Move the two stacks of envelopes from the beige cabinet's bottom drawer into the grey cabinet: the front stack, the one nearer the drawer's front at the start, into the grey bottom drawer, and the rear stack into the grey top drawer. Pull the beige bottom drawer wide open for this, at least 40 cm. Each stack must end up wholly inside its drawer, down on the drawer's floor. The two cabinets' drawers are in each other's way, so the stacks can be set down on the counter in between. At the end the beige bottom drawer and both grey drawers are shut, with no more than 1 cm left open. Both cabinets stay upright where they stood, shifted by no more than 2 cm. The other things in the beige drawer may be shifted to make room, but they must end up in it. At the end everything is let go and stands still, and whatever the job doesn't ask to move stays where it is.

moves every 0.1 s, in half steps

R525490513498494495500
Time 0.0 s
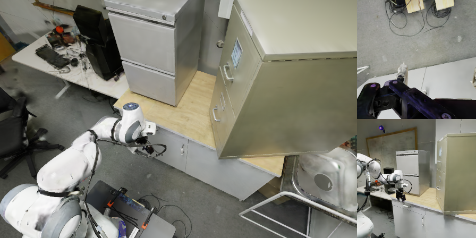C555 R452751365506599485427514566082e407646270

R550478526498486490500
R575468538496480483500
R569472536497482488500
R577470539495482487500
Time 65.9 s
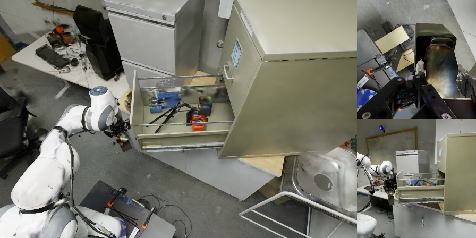C555 R422729378502600498586499552039e405646260

R496506494506510507490
R497506492506508507490
R499502493505506504490
R496500494
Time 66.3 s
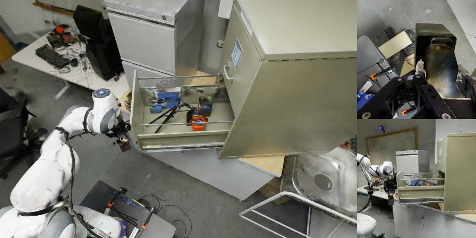C555 R422729377499600501588501548039e404646259

R497498497
hold
hold
hold
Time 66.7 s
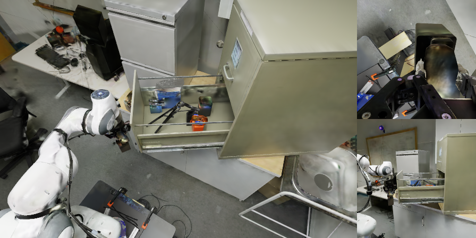C555 R422729376499600501588500548039e403647257

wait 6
R513502505
R525502507
R534502508
R536500507
R534496506
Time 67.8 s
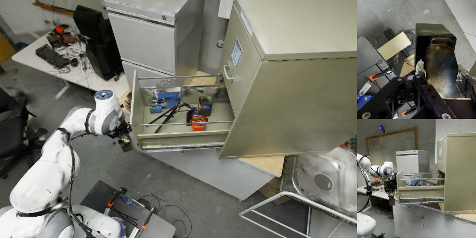C555 R425730377498600502589501546039e403647258

R534494506498494499490
R533494505498494499490
R534494506499494497490
R535494504499494497490
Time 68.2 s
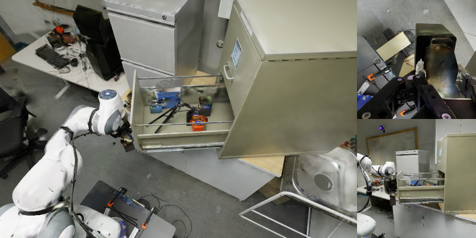C555 R428730377498600502589501545039e404646259

R540494504499492497490
R550494504499492497490
R563494505499494497490
R586494506
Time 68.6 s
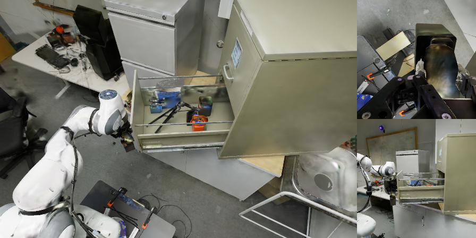C555 R428730377498600502588501547039e404646260

R609494510
R634494512
R651496512
R662496513498496495490
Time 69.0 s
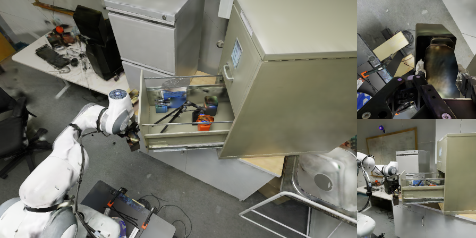C555 R438730378496600502588503547039e406646262

R635496510497496492490
R635498510497496492490
R633498509497496492490
R638496509497496492490
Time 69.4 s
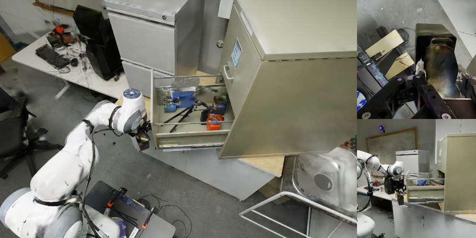C555 R451730379496600503589503546039e409646267

R617496506497496492490
R625498508497496492490
R632498506497494492490
R642498508495494491490
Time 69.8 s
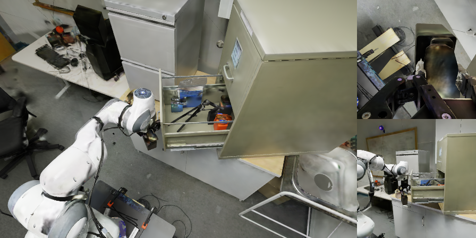C555 R462730380495600503589503546039e412646271

R621498506495494491490
R628498507495496491490
R632498506494496493490
R641496506494494493490
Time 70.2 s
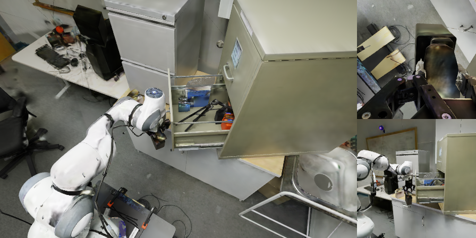C555 R473730381496600503589502546039e415646276

R618496503494494493490
R625498503494494493490
R628498505494494493490
R636496503494494493490
